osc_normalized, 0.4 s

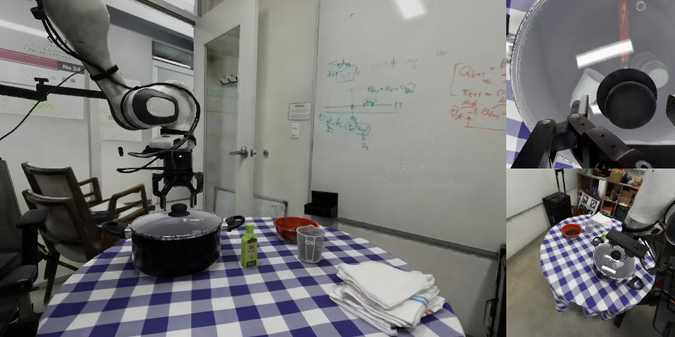R 523 156 151, 0 0 -100, 100 1 0, 70. Camera 360 -541 338, 50 86 -10, 87 -50 3

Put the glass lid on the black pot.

[0.000, -0.002, 0.096, 0.000, 0.000, 0.000, -0.81]
